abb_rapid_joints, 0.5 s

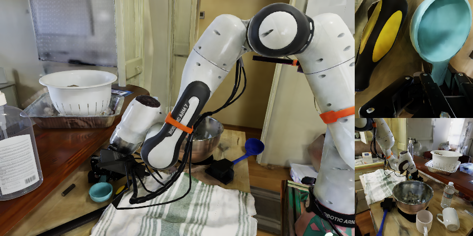R joints 2 32 6 -120 -15 181 78, 680 137 24, 45 13 -88, 73 52 45, 21. Camera 218 630 539, 34 -85 -39, -92 -39 5
MoveAbsJ [2.4,32.3,6.5,-119.7,-15.3,180.8,78.5], vmax, fine, tool0;
g_MoveTo 21.3;

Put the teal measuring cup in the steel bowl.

MoveAbsJ [1.8,29.9,7.4,-120.9,-15.0,179.3,78.3], vmax, fine, tool0;
g_MoveTo 0.0;
